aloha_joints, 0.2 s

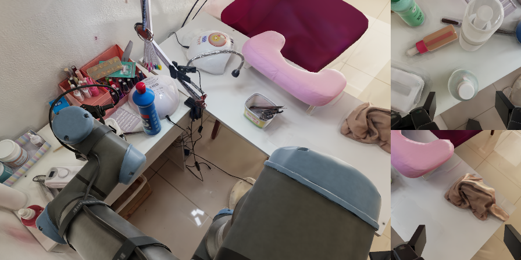R joints -72 -55 -112 -77 82 14, 376 -361 412, 45 0 -89, 2 -100 1, 88. L joints -36 -85 -130 -43 81 34, 397 557 133, 25 8 -97, 31 -95 0, 71. Camera 53 306 867, 49 -3 -87, -5 -100 0
[-0.624, -1.490, -2.266, -0.743, 1.418, 0.602, 0.81, -1.255, -0.952, -1.961, -1.345, 1.430, 0.252, 1.00]

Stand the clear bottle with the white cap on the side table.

[-0.637, -1.581, -2.296, -0.620, 1.420, 0.590, 0.80, -1.255, -0.952, -1.961, -1.345, 1.430, 0.252, 1.00]
